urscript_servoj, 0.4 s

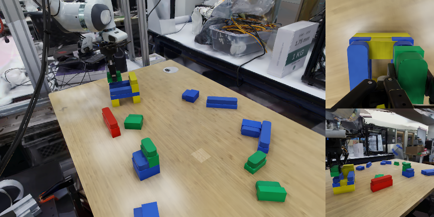R joints 42 36 1 -92 -2 129 62, 505 475 109, 0 0 -100, 33 94 0, 31. Camera 222 -383 512, 44 71 -56, 83 -55 -5
servoj([0.7368, 0.6335, 0.0208, -1.6094, -0.0271, 2.2594, 1.0895])
rq_move(164)

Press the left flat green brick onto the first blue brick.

servoj([0.7382, 0.6514, 0.0190, -1.6130, -0.0243, 2.2790, 1.0949])
rq_move(254)
